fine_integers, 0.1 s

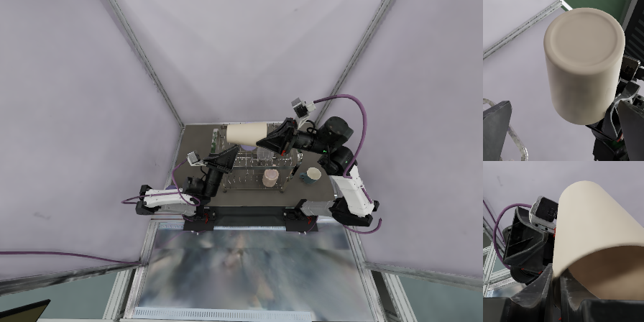R 126 -33 578, 17 97 16, 93 -11 -34, 5. L 138 56 524, 74 -35 57, -63 -8 77, 92. Camera -165 14 960, 50 3 -87, 1 -100 -3
12613,-3274,57776,-13135,-7546,-11372,511,13785,5612,52375,9704,4012,13498,9185

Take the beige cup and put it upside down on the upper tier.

12710,-3179,57687,-13140,-7548,-11371,0,15159,5408,55757,9235,3768,12947,9200
